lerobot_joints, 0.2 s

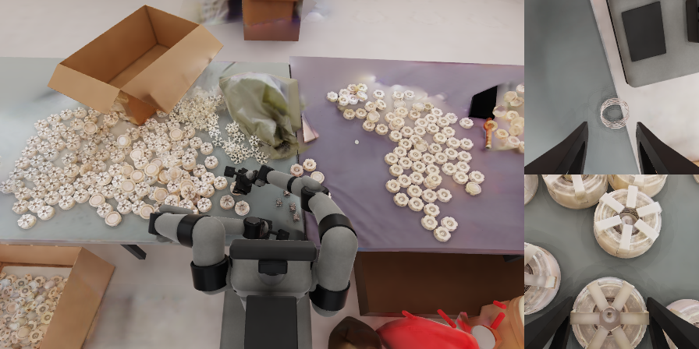R joints -52 -7 -80 -44 35 17 -29, 483 158 28, 9 58 -81, 99 -13 1, 59. L joints -39 42 -90 -133 -24 69 -50, 225 26 46, -3 -9 -100, -97 26 0, 39. Camera -188 19 1233, 52 1 -85, 3 -100 0
{"right_j1.pos": -52.0, "right_j2.pos": -6.9, "right_j3.pos": -79.9, "right_j4.pos": -44.3, "right_j5.pos": 35.4, "right_j6.pos": 17.1, "right_j7.pos": -29.3, "right_grip.pos": 66, "left_j1.pos": -39.1, "left_j2.pos": 42.2, "left_j3.pos": -90.3, "left_j4.pos": -132.9, "left_j5.pos": -24.4, "left_j6.pos": 69.4, "left_j7.pos": -50.1, "left_grip.pos": 43}

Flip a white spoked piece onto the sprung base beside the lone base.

{"right_j1.pos": -53.5, "right_j2.pos": -6.0, "right_j3.pos": -80.0, "right_j4.pos": -46.0, "right_j5.pos": 36.8, "right_j6.pos": 19.1, "right_j7.pos": -30.2, "right_grip.pos": 60, "left_j1.pos": -39.1, "left_j2.pos": 42.2, "left_j3.pos": -90.3, "left_j4.pos": -132.9, "left_j5.pos": -24.4, "left_j6.pos": 69.4, "left_j7.pos": -50.1, "left_grip.pos": 43}
